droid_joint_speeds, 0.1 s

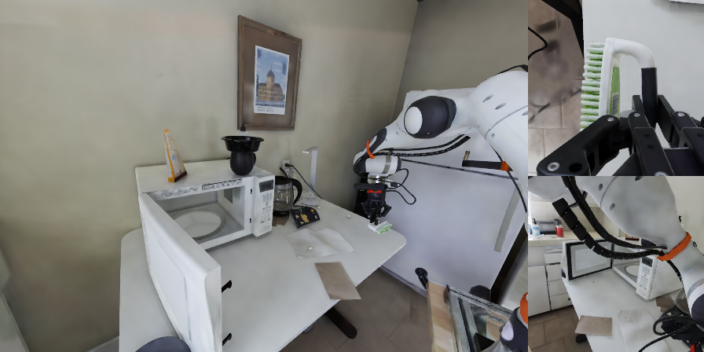R joints -46 49 -16 -85 17 109 42, 322 -507 102, -15 37 -92, 91 -31 -27, 18. Camera 257 463 553, 58 -76 -29, -79 -61 4

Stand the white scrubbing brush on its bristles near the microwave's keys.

[0.01, -0.07, 0.03, -0.09, 0.03, 0.03, -0.04, 1.00]
